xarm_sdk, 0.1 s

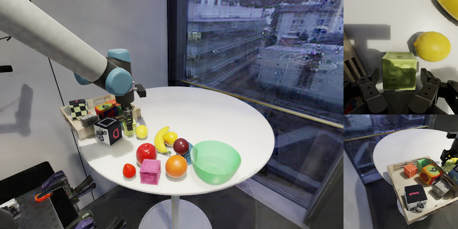R 503 120 46, -1 0 -100, -41 -91 0, 72. Camera 162 -475 452, 63 61 -48, 70 -72 0
arm.set_servo_cartesian([503.1, 120.1, 45.7, 179.9, 0.3, -24.4])
arm.set_gripper_position(721)

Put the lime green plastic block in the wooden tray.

arm.set_servo_cartesian([502.0, 120.5, 37.9, 179.9, 0.4, -24.4])
arm.set_gripper_position(722)
